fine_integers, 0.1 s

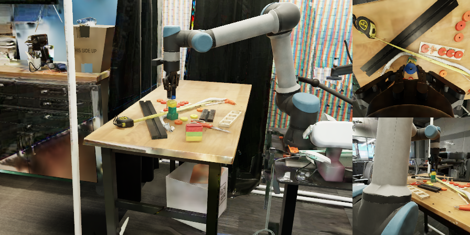R 598 129 123, 0 0 -100, -17 -99 0, 33. Camera 189 1500 497, 26 -91 -32, -96 -27 1
59826,12921,12341,-31298,2668,8,3315

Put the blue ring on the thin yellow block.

59875,12990,11717,-31283,2669,-198,0
